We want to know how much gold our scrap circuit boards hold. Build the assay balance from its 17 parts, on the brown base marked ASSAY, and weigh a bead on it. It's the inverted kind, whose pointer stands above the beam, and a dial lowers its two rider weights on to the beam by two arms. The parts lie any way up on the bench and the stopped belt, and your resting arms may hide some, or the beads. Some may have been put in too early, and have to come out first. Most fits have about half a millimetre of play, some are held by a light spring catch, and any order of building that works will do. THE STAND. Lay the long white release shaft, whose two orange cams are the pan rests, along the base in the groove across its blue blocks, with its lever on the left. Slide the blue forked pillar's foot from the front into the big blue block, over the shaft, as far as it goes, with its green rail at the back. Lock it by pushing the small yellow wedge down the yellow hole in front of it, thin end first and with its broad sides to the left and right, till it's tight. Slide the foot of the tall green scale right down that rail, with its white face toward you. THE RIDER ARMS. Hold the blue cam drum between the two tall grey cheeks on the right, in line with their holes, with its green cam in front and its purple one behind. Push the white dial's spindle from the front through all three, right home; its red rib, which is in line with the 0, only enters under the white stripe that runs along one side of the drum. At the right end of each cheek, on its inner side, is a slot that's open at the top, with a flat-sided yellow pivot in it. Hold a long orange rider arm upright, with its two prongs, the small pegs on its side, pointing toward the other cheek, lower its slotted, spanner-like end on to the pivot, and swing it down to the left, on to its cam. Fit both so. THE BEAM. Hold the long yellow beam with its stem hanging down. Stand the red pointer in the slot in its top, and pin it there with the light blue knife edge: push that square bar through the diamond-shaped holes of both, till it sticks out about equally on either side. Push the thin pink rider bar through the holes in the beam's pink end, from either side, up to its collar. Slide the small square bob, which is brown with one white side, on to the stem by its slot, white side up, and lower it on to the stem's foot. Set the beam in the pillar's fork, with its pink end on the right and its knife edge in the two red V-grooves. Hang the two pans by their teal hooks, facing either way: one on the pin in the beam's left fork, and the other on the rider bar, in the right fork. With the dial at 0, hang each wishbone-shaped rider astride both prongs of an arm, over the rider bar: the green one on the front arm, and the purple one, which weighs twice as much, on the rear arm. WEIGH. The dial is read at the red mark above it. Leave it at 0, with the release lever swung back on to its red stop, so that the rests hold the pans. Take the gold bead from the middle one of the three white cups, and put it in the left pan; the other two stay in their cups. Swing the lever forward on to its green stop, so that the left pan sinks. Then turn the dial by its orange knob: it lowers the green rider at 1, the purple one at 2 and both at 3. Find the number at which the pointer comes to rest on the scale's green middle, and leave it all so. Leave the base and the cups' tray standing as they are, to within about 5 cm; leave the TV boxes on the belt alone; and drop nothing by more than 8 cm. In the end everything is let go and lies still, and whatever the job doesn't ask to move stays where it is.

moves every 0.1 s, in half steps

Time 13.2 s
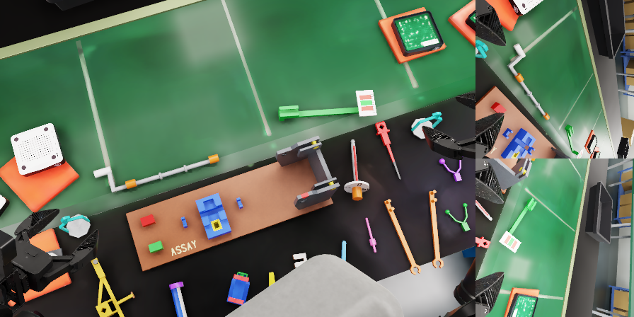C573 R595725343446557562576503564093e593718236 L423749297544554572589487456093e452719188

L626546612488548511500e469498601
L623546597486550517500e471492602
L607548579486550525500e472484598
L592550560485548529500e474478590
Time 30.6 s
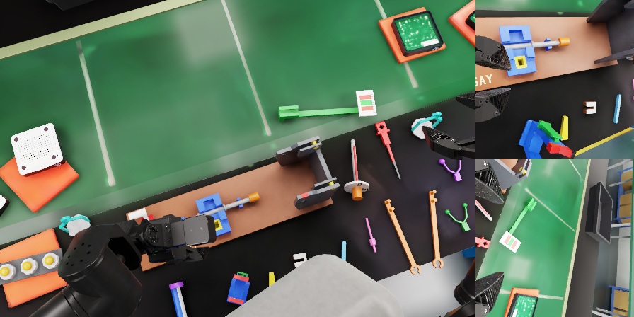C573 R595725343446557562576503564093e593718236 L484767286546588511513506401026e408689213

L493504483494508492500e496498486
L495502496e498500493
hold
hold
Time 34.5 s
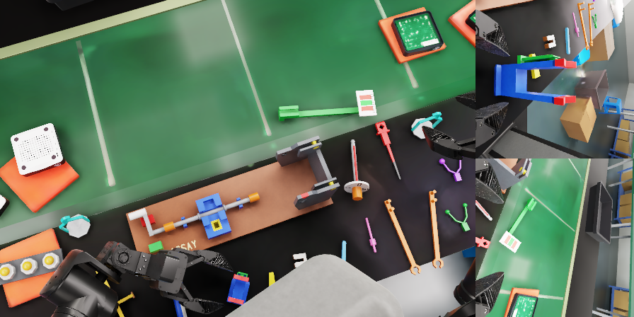C573 R595725343446557562576503564093e593718236 L497776261584550479476500403067e419703204

L513510493
L512508495
L510508495
L510508495
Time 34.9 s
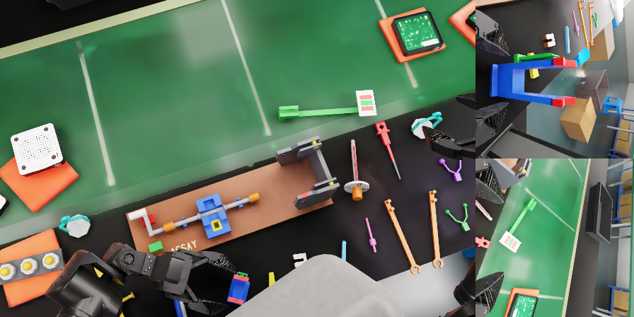C573 R595725343446557562576503564093e593718236 L499777261584550479476500403067e421704204

L508508494
L508506494
L508506496
L508506496
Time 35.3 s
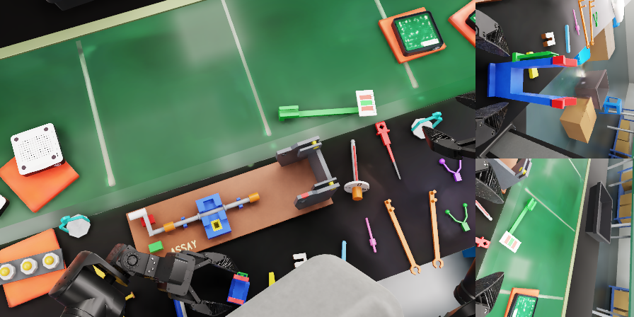C573 R595725343446557562576503564093e593718236 L501778261584550479476500403067e421705204

L508506496
L506508495
L508508494
L508506494
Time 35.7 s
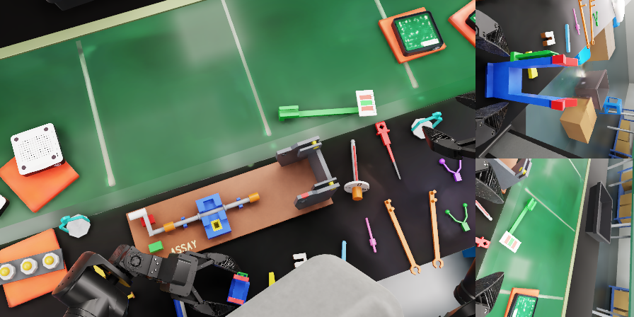C573 R595725343446557562576503564093e593718236 L502779260584550479476500403067e422705204

L506504495
L506504495
L508506496
L508506496
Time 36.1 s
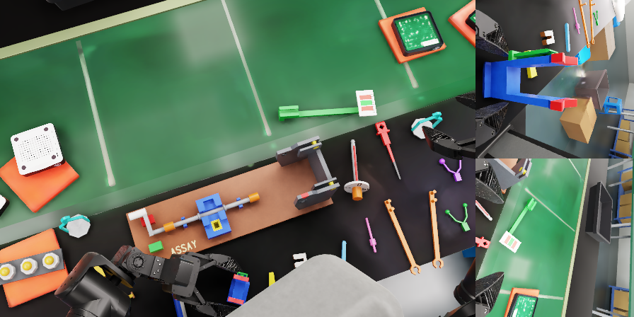C573 R595725343446557562576503564093e593718236 L503779260584550479476500403067e422706204

L503504497
L501504496
L501504498
hold
hold
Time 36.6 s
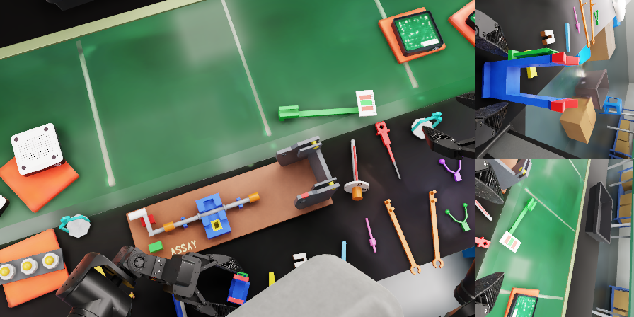C573 R595725343446557562576503564093e593718236 L503780260584550479476500403067e423706204

hold
hold
L500500500500500500471
L500498500500500500471
L500498500500500500478
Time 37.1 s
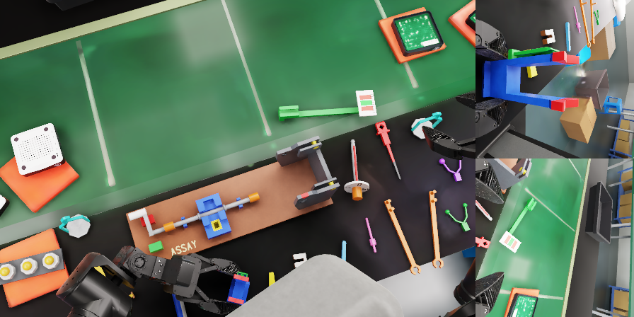C573 R595725343446557562576503564093e593718236 L503780260584550479476500403052e423706204

L500500500500500500487
L500500500500500500487
L500498500500500500487
L500492500
L500484500
L500470500
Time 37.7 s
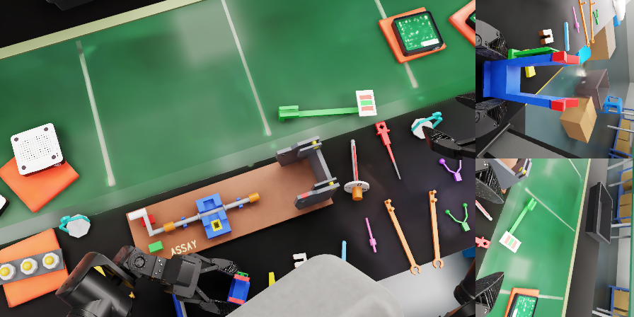C573 R595725343446557562576503564093e593718236 L504778259584550479476499403052e422705204

L500460500
L499472502
L500490500
hold
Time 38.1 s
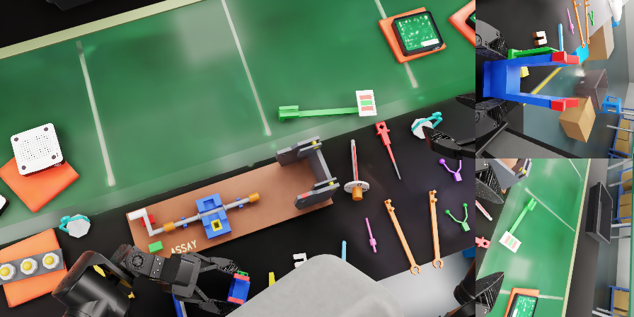C573 R595725343446557562576503564093e593718236 L504774259584550479476500403052e420704202

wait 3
L500492521501488498490e500500494
L499478571501464496490e498500479
L482464618501440498490e499500464
L458456636500428500490e499498456
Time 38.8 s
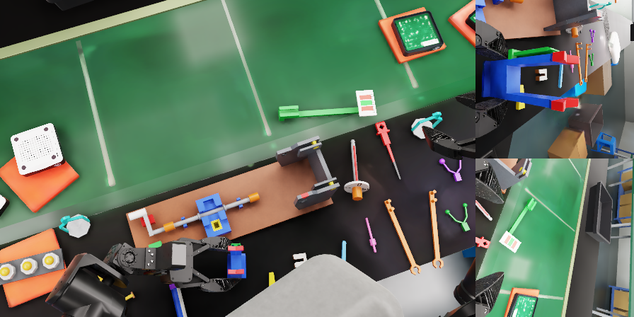C573 R595725343446557562576503564093e593718236 L501769277587549507508499400052e419704198

L441462616500434500490e498496458
L451476571499458502490e499496470
L478490525499484502490e500498487
L496494505
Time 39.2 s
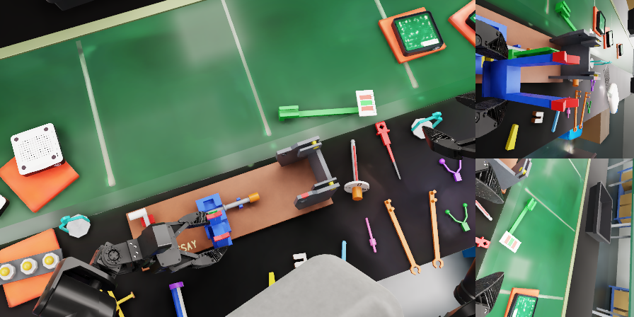C573 R595725343446557562576503564093e593718236 L494765290582550528533499406052e419703192

hold
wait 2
L499504502
L499508504
L501510504
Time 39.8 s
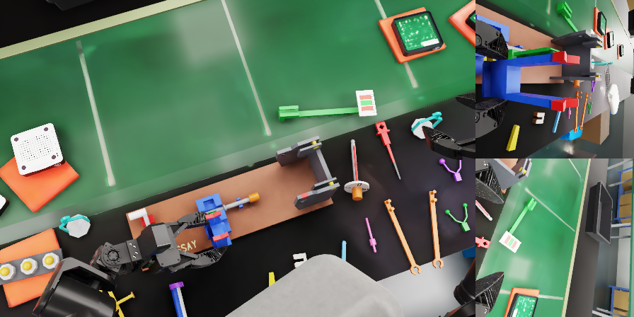C573 R595725343446557562576503564093e593718236 L493766290582550528533499406052e419703193

L503508503
L503506503
L501506503
L501506503
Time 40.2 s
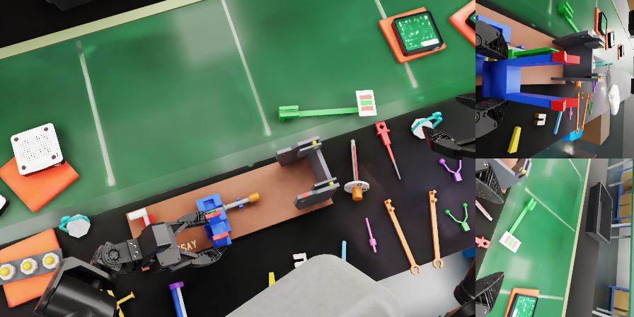C573 R595725343446557562576503564093e593718236 L493768290582550528533499406052e420704193

L503508503
L503508503
L503506503
L501506503
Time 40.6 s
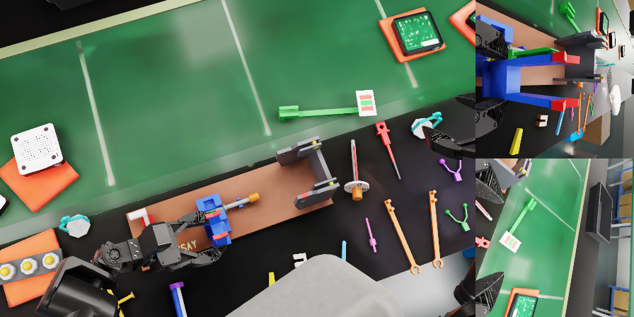C573 R595725343446557562576503564093e593718236 L493769291582550528533499406052e421704194

L503504503
L504504501
L504506501
L502506501
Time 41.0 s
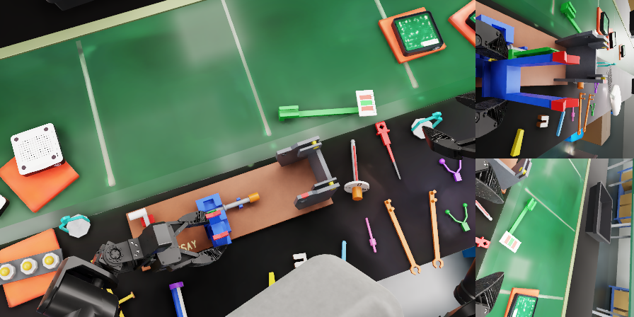C573 R595725343446557562576503564093e593718236 L493770291582550528533499406052e421705194

hold
hold
hold
hold
hold
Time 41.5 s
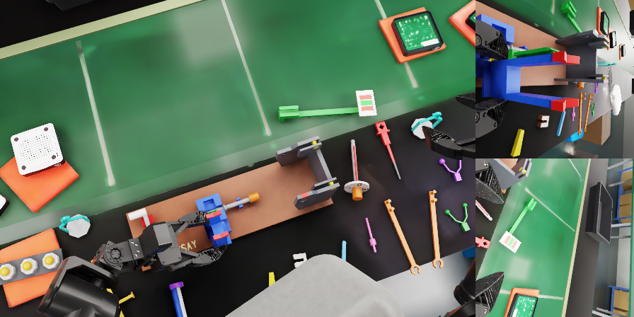C573 R595725343446557562576503564093e593718236 L493771291582550528533499406052e422705194

hold
hold
hold
L502500501
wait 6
L500502500
L500506500
L500506500
L500506500
L500506500
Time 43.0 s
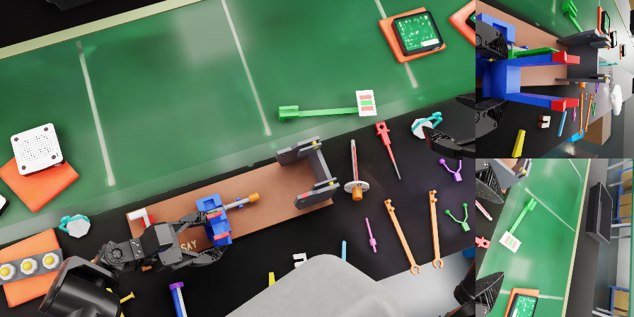C573 R595725343446557562576503564093e593718236 L493772291582550528533499406052e422705195

L500506500
hold
hold
hold
hold
hold
hold
hold
L500500500
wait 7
L499500504
L498500506
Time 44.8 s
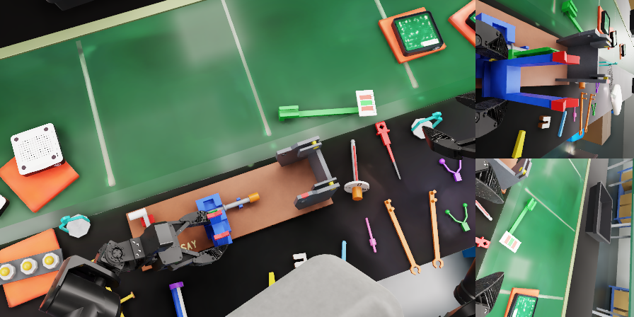C573 R595725343446557562576503564093e593718236 L493772291582550528533499406052e422706195

L496500507
L496500507
L496500507
L496500507
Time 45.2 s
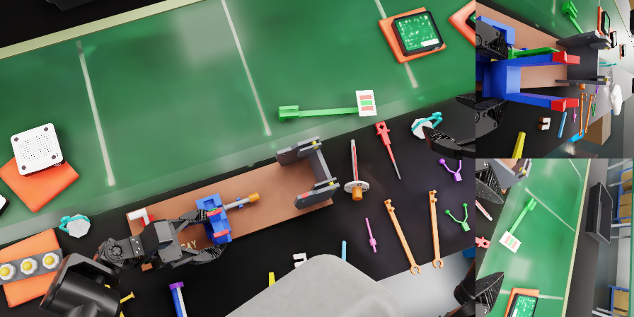C573 R595725343446557562576503564093e593718236 L493772292582550528533499405052e423706196

L495500509
L495500509
L495500509
L500500500500500500490
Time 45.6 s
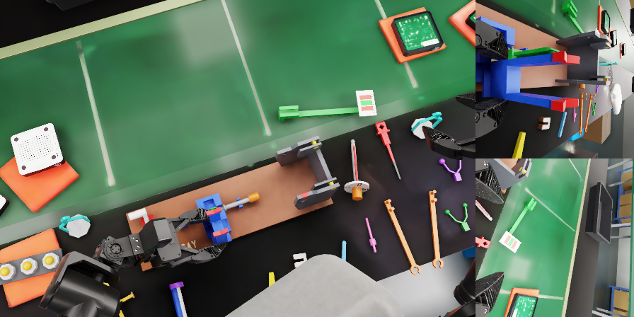C573 R595725343446557562576503564093e593718236 L493772292582550527532499405052e423706197

hold
L498498499
hold
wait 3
L501498498
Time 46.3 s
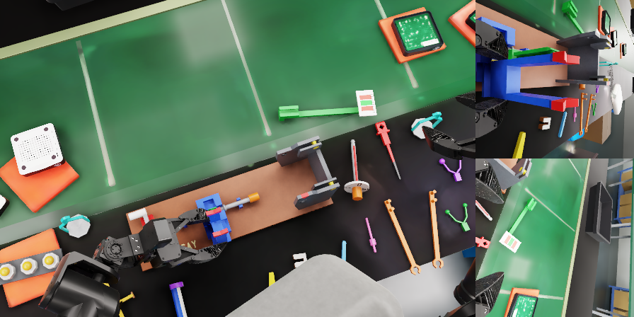C573 R595725343446557562576503564093e593718236 L493772292582550527532499405052e422706197

L502496494
L502494494502498501490
L502492494
L503492499
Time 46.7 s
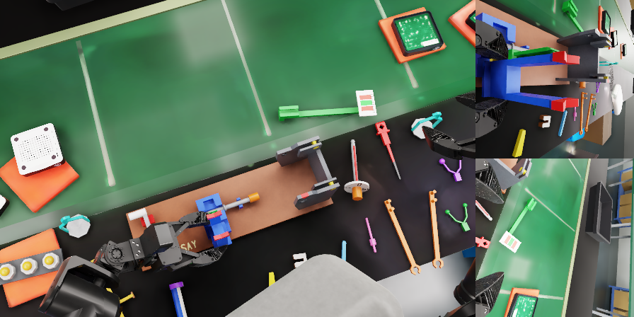C573 R595725343446557562576503564093e593718236 L493772291582551528533499406052e422705195

L501494503
L501496504
L501496504
L501496504
L501496503
L501496503
hold
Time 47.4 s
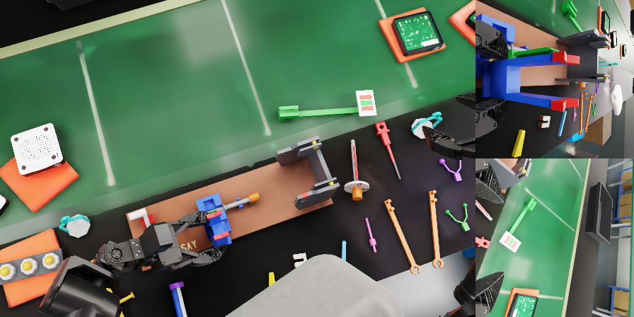C573 R595725343446557562576503564093e593718236 L493771291582551528533499406052e422705195

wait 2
L500496500
L501494498
hold
L497502497
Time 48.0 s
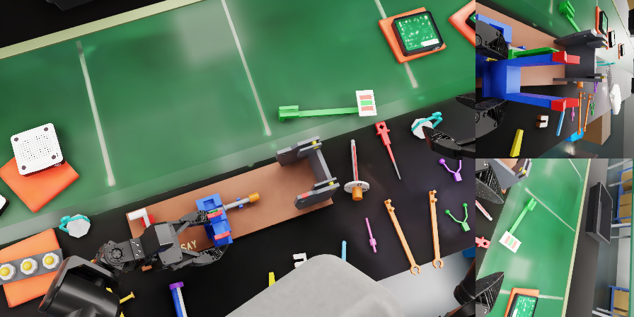C573 R595725343446557562576503564093e593718236 L494770291582550528533500406052e422705194

L496504499
L498502499
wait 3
L500504500
L500506500
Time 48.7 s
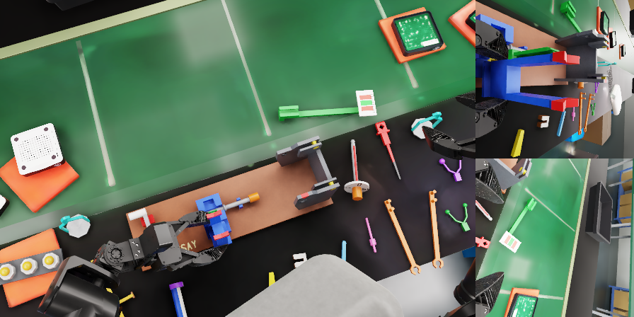C573 R595725343446557562576503564093e593718236 L493771291582550528533499406052e422705194

L501508498
L503508499
L504508499
L504508499
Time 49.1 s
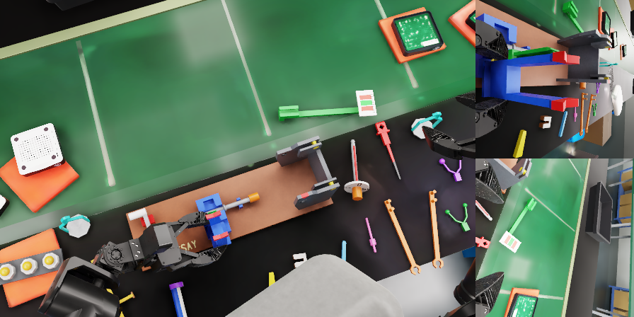C573 R595725343446557562576503564093e593718236 L493772291582550528533499406052e422705195

L504504499
L503504499
hold
hold
hold
hold
L500500500
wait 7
L499500504
L498500506
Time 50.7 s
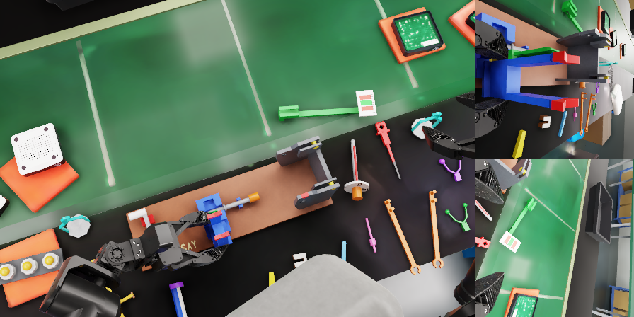C573 R595725343446557562576503564093e593718236 L493772291582550528533499406052e422706195

L498500508
L498500508
L498500508
L496500507
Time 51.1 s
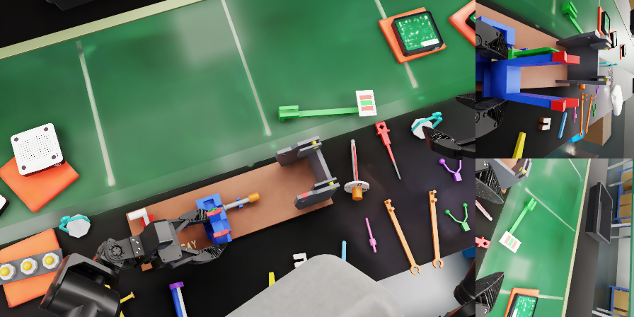C573 R595725343446557562576503564093e593718236 L493772292582550528533499406052e422706196

L496500507
L497500510
L498500506
hold
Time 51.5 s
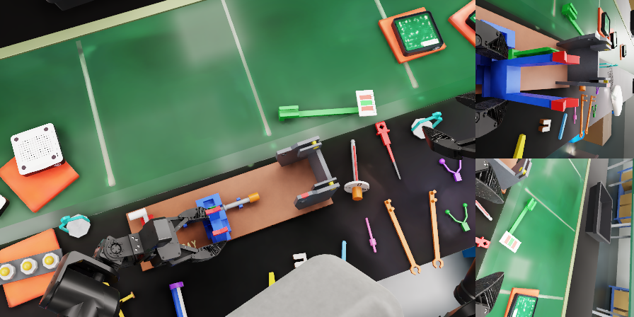C573 R595725343446557562576503564093e593718236 L493772293582550528533499405052e423706197

hold
hold
L499500502500500500514
hold
hold
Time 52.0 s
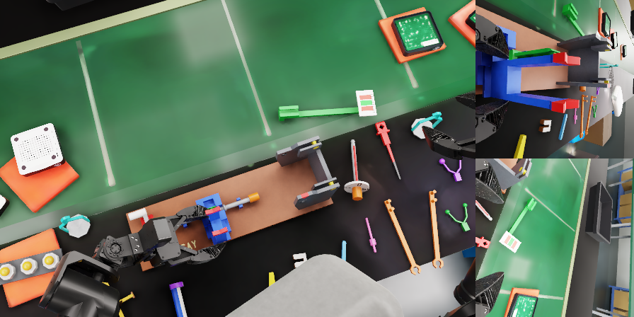C573 R595725343446557562576503564093e593718236 L492772293582550528533499406061e423706197

L502498501501500498495
L500500500501500498492
L500500500500500500493
hold
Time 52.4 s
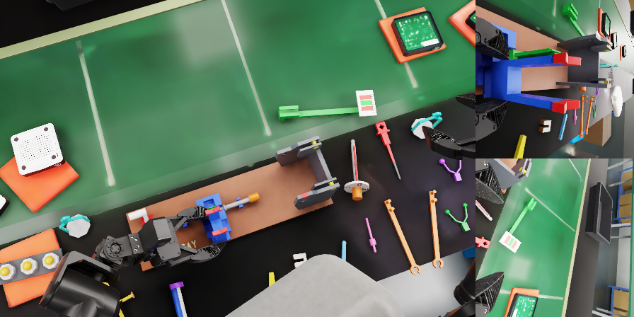C573 R595725343446557562576503564093e593718236 L492772293582550528533499406057e423706197

hold
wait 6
L499500504
L498500506
L498498508
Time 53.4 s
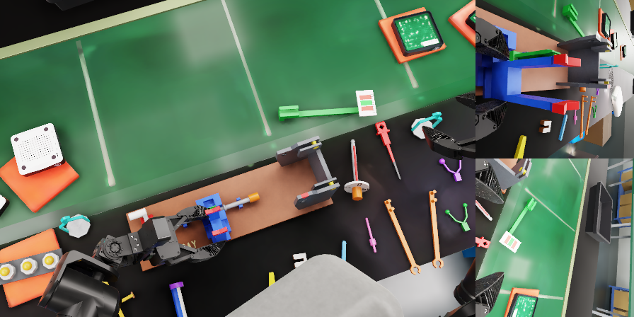C573 R595725343446557562576503564093e593718236 L492772294582550528533499406056e423706197

L499498510
L499500510
L499500510
L500498508
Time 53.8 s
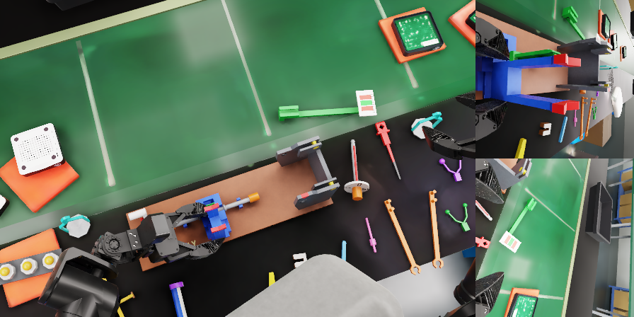C573 R595725343446557562576503564093e593718236 L492772295582550528533499406056e423706198

L500498508
L500500508
L499500510
L499500510
